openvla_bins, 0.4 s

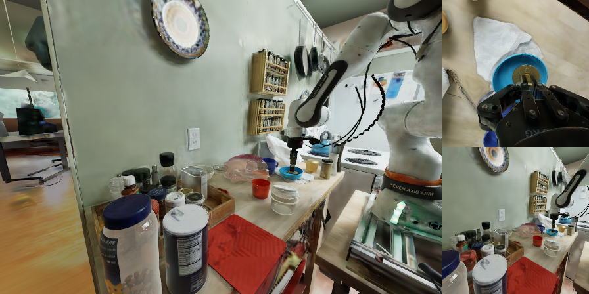R 373 113 818, -3 98 17, -42 15 -90, 11. Camera 333, 2 -98 -21

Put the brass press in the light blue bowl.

129 135 129 128 128 128 0
